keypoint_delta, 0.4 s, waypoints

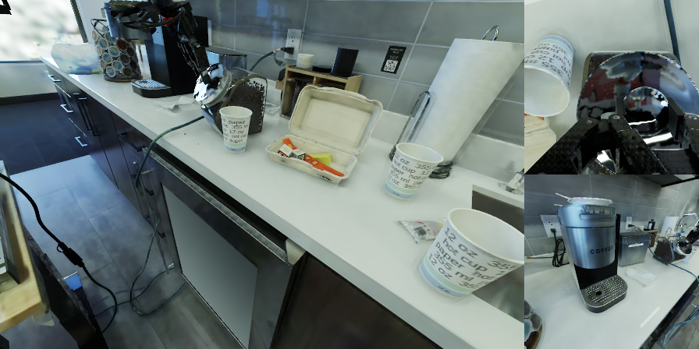R -156 126 655, 31 93 20, -56 0 83, 41. Camera 302, 5 56 83, 100 -9 0

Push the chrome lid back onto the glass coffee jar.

R500500500482498536526497470
